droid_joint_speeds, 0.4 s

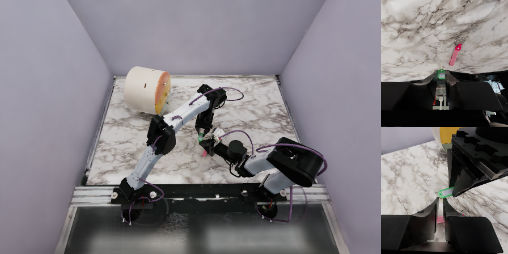R joints 48 91 13 72 -5 -1, 233 -21 87, 60 79 -13, 80 -61 -1, 12. L joints -48 139 137 -90 1 -31, 280 -21 102, -2 2 -100, -27 -96 -2, 20. Camera -113 44 852, 49 -1 -87, -1 -100 0

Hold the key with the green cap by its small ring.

[0.01, -0.03, 0.00, -0.03, 0.01, 0.00, 0.86, -0.03, 0.04, 0.07, -0.02, 0.00, 0.13, 0.91]
